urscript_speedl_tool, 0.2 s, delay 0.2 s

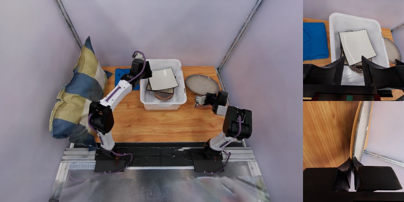R 428 887 589, -26 51 82, 1 -85 53, 6. L -22 712 650, 29 44 85, 92 -36 -13, 44. Camera 963, 0 86 51, 100 -1 0

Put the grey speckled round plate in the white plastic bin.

speedl(in_tool([0.000, 0.058, -0.020, -0.03, 0.03, -0.02]), a=5) # right
rq_move(255) # right
speedl(in_tool([0.000, 0.000, 0.000, 0.00, 0.00, 0.00]), a=5) # left
rq_move(125) # left
